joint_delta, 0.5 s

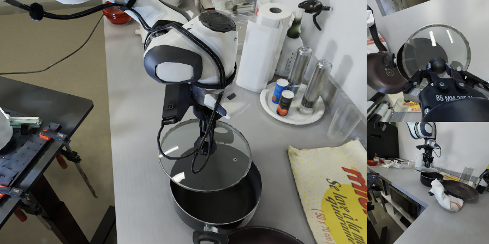R joints 5 29 8 -107 -10 135 3, 624 130 184, -1 -4 -100, -28 96 -4, 48. Camera 730 -351 813, -22 63 -75, 95 32 0

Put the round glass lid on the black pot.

R462550504583525475431460
